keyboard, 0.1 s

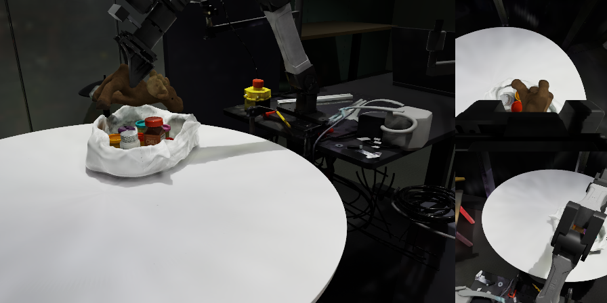R -238 231 1038, -63 73 -28, -41 -1 91, 38. Camera 414, 0 37 93, 100 0 0

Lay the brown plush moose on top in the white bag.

> a1 f12 w1 x38
